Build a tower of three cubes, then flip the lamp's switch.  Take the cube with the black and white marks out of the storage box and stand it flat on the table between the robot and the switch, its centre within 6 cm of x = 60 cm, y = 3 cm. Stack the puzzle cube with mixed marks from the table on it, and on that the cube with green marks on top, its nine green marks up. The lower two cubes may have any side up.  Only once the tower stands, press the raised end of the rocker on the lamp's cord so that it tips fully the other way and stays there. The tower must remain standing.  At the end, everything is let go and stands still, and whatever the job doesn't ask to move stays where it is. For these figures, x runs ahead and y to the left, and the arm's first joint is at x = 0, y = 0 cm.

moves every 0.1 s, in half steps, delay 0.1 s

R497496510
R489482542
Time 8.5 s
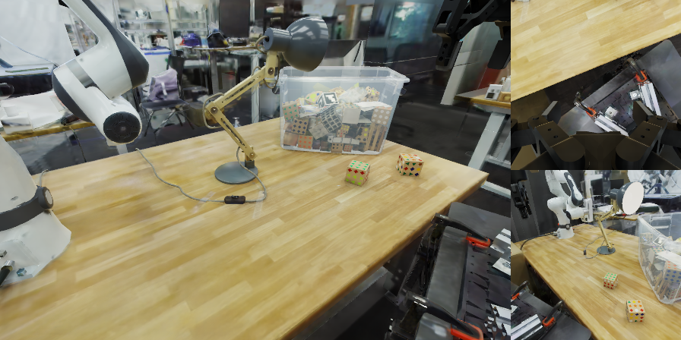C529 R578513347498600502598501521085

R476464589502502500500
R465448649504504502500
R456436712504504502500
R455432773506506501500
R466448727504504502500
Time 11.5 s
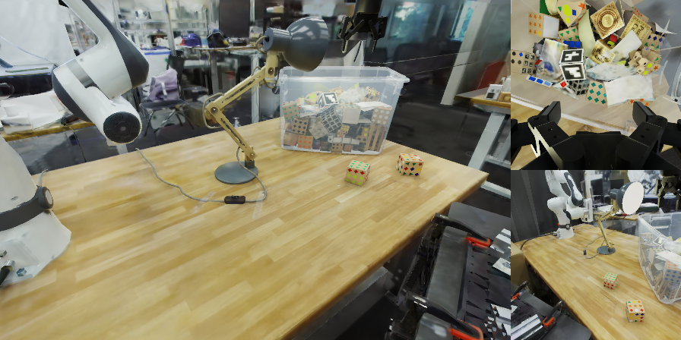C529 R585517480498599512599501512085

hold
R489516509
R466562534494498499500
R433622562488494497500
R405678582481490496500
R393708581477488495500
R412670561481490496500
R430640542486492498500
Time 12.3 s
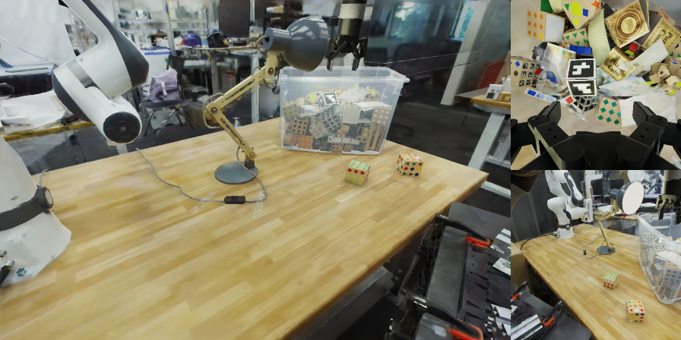C529 R574538491499600504599500516085

R454590523490496497500
R473554511494498499500
R484530504
R492514501
R494506501
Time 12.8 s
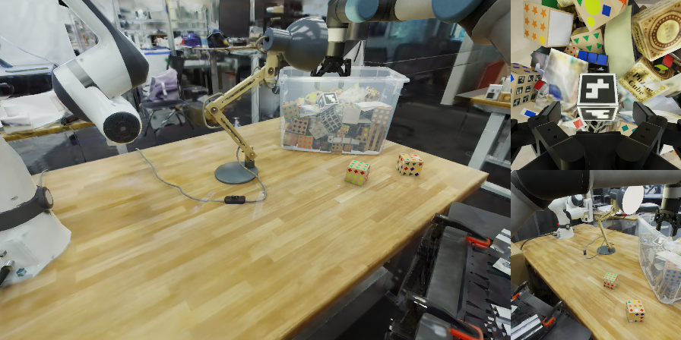C529 R569549493500600500598500518085

R496502498
hold
hold
hold
hold
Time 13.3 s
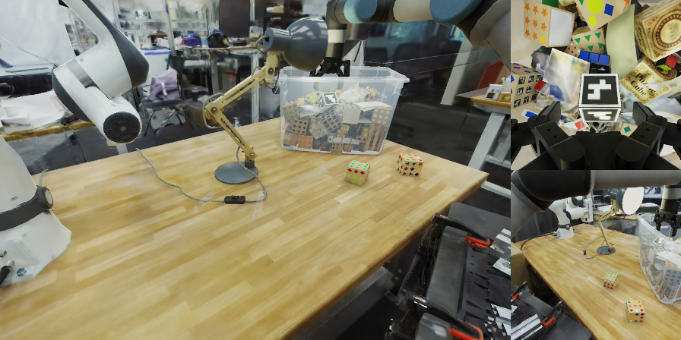C529 R568550493500600499598500518085

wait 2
R502512500500500500489
R504524500500500500489
R504534500500500500489
R504542500
R506546501
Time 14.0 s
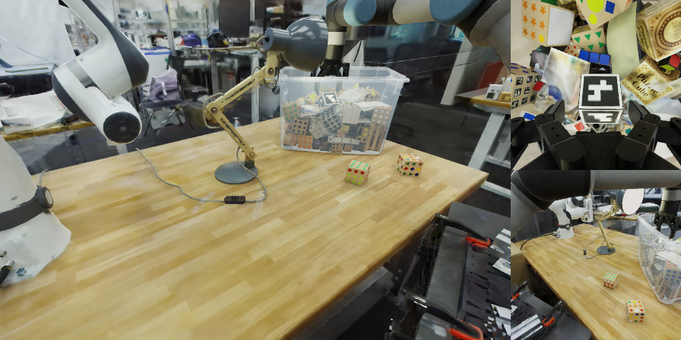C529 R568553493500600499598500518074

R506548501502500498500
R506548501
R506542501
R506536499
R504526500
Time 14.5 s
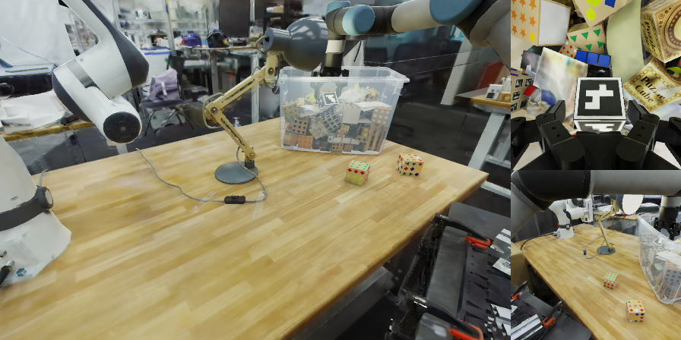C529 R569558493501600500598499518074

R502520500
R502514500
R502510500
R502510500498500500460
R502510500498500500460
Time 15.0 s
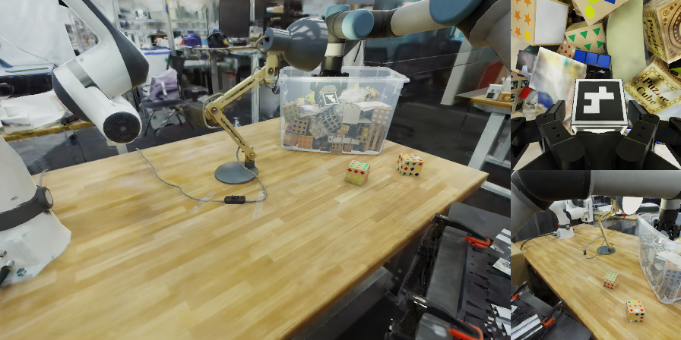C529 R569560493501600500598499518074

R502508500498500500460
R502506500
R502502500500500500460
R500500500500500500460
R500500500500500500460
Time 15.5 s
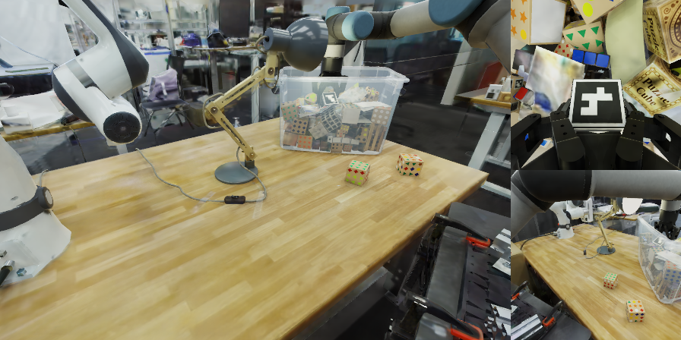C529 R570561493501600500598499518052

R500500500500500500460
R500488500
R500476500
R500464500
R500454500
R500448502
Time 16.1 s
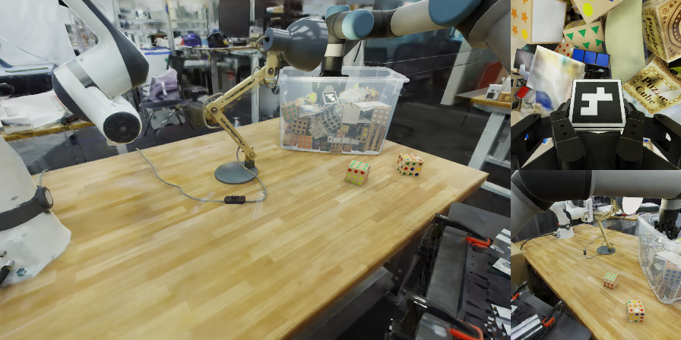C529 R570560493501600499598499518052

R500450502
R498444502
R498440502
R498436502
R500434502
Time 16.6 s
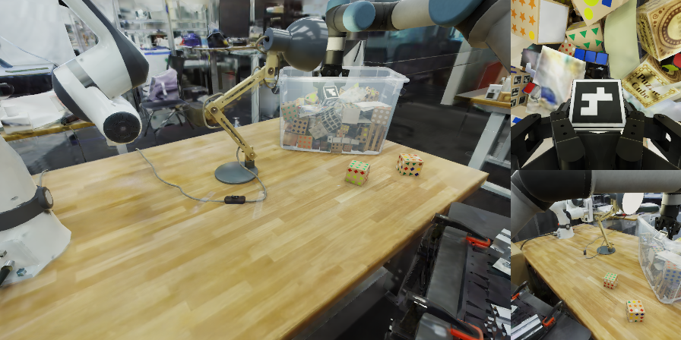C529 R570554493501600498598499518052

R500432502
R500438502
R500436502
R500436502
R500434502
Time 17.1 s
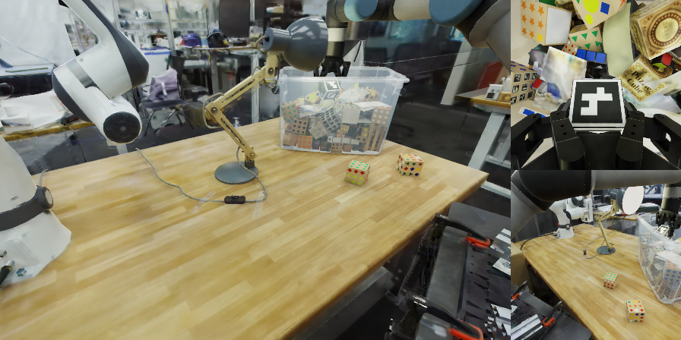C529 R570547493501600498598499518052

R500432502
R500434500
R500442500
R500454500
R500464500
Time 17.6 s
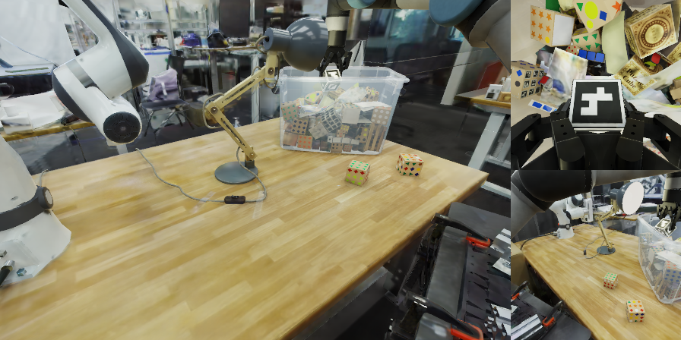C529 R570540493501600499598499518052

R500474502
R500482502
R500488502
R500490502
R500492500
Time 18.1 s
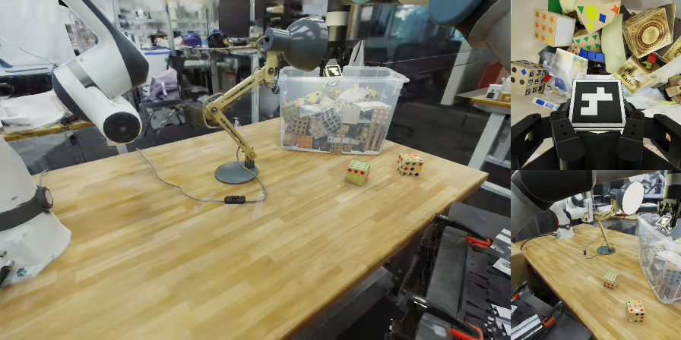C529 R569537493501600499598499518052

R500494500
R500494500
R500496500
R500496500
R500496500
R500496500
R500496500
R500496500
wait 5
R502498500
R510492499504502500490
R522480497506504501490
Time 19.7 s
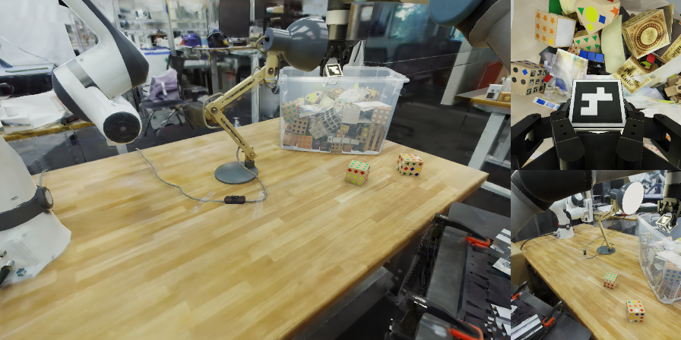C529 R570536493501600500598499518052

R536470494510506501490
R551458490514510500490
R566450480518512500490
R581442470522516501490
R594438457524518501490
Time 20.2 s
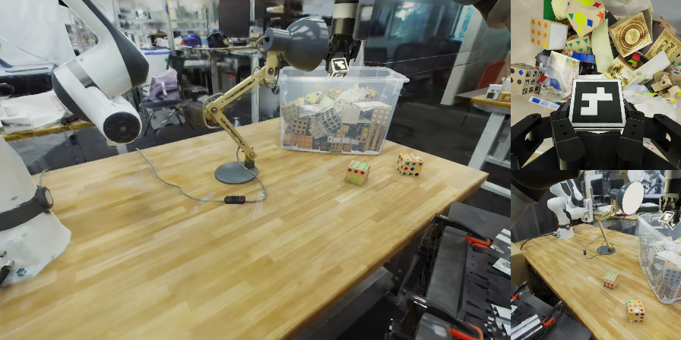C529 R576530492501600507599498514052

R602438442526520501490
R608440425528522501490
R612444410530522500490
R612452394532522500490
R611460382532522500490
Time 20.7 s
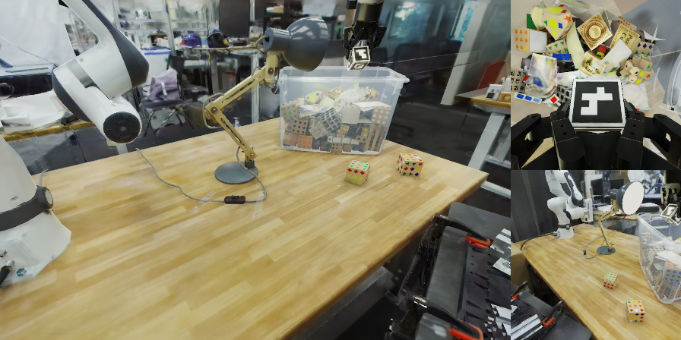C529 R592519482502598522600498503052

R608470371530522500490
R601482365530522500490
R595492362528522501490
R585500365526520501490
R574506375524518501490
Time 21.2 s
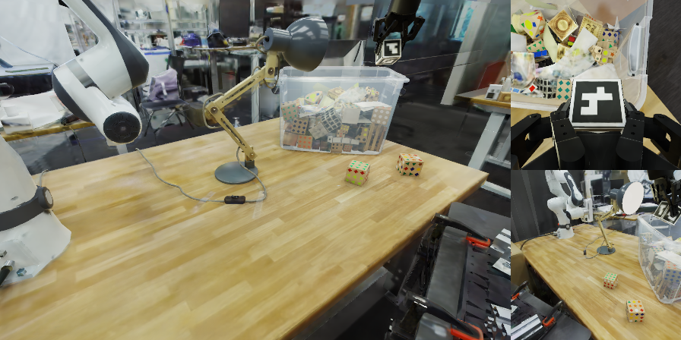C529 R607515463505593537600498491052

R561510388520514502490
R548514408516512500490
R534514432510508501490
R521512455506506499490
R513510472
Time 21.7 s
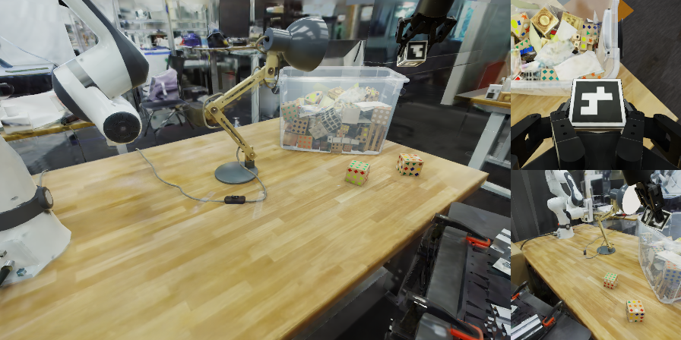C529 R615515449507589546599500485052

R506508485
R503508492
R502508496
R502508498
R500506498
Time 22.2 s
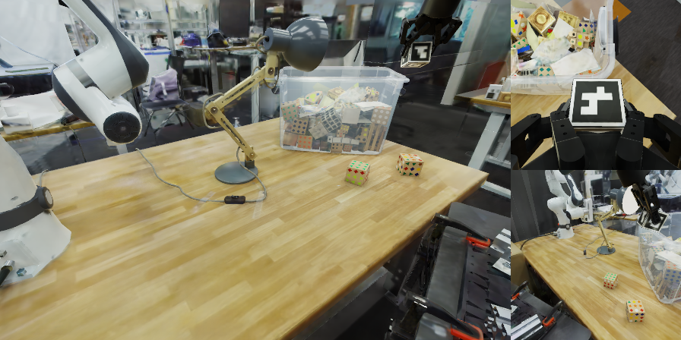C529 R616516447508588546599500484052

R500506500
hold
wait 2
R474524499493498507490
R402582487476494519490
R300664457450490536490
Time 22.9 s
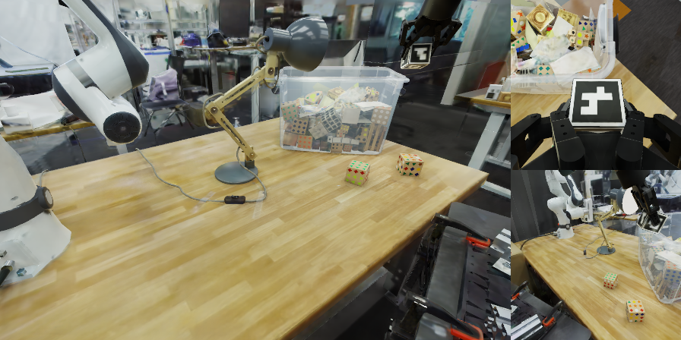C529 R614518447507589545599501484052

R310650458454490534490
R227712405426492543490
R285664416441494533490
R339620432454496523490
R280664373431498526490
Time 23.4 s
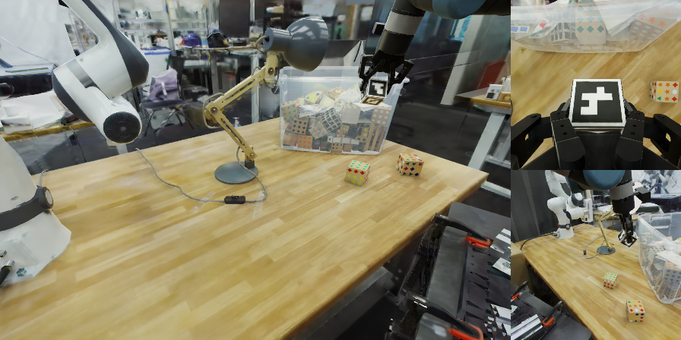C529 R582545437487598516598515486052

R326628393444500519490
R252686311412504520490
R304646342429504514490
R354606374445504510490
R326630317428508504490
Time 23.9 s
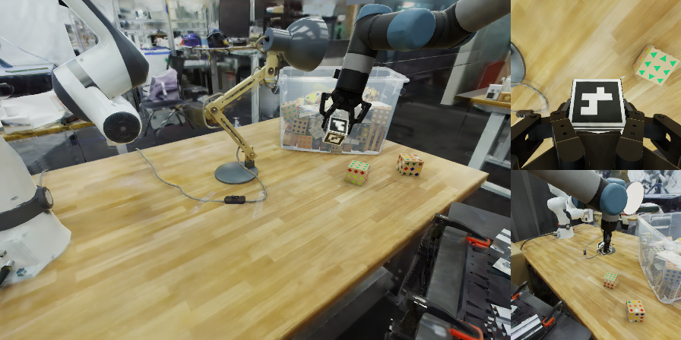C529 R552568416477596482596519479052

R368598354444506503490
R335626292423510495490
R374596335439508495490
R371600312432510490490
R394582337442508489490
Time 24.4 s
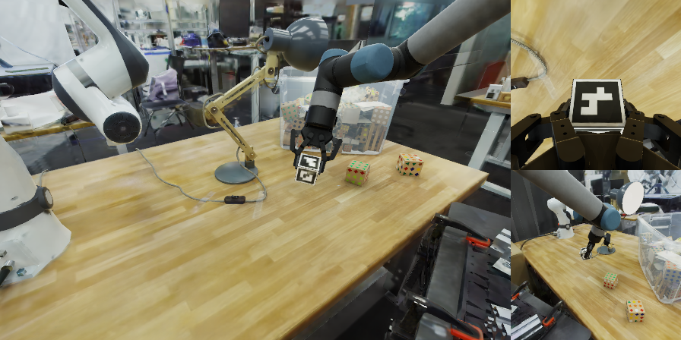C529 R531584391476584452595509470052

R423558378457506491490
R451536421473504493490
R473518457485502496490
R486508480494500499490
R491502491
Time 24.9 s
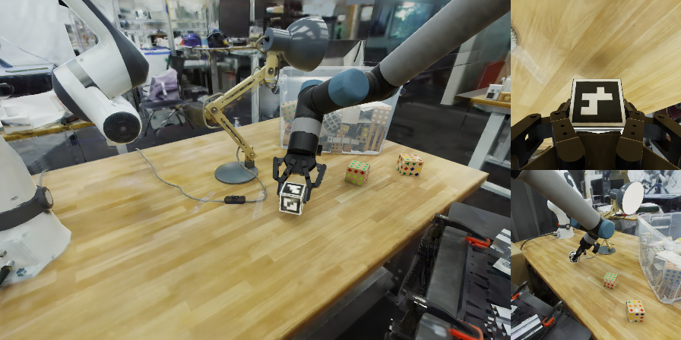C529 R523592376478576438594500466052

R494500497
R496498498
hold
hold
hold
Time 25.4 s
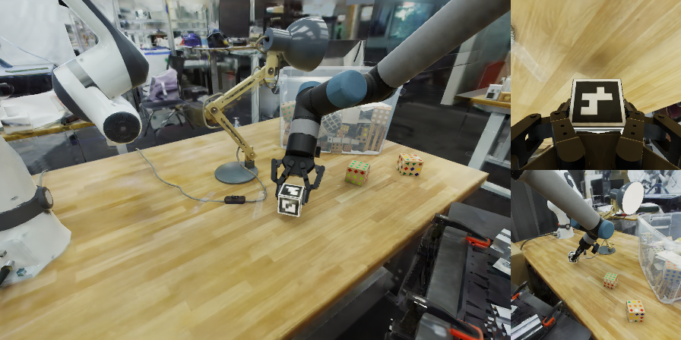C529 R522592376478575438594500466052

hold
R500512502
R500524502
R500536502
R500544502498502500490
R502546500
R502542500
R502536500
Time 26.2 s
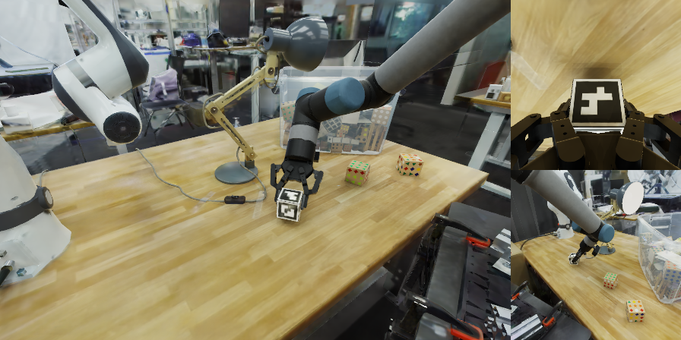C529 R521597376478575438594500466052

R504526498
R504520498
R504514498
R504512498
R504508500500500500533
